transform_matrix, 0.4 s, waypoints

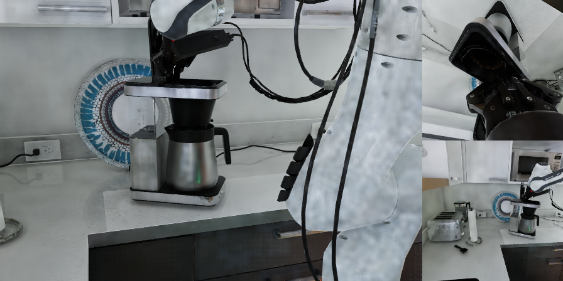R 607 -184 357, 49 -31 -82, 25 95 -21, 18. Camera -197 557 464, 65 -72 -25, -74 -67 0
matrix: -0.835 0.247 0.492 0.607 0.099 0.947 -0.306 -0.184 -0.541 -0.207 -0.815 0.357; gripper: 0.018

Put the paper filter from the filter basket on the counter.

matrix: -0.833 0.253 0.493 0.605 0.102 0.945 -0.312 -0.181 -0.544 -0.210 -0.812 0.331
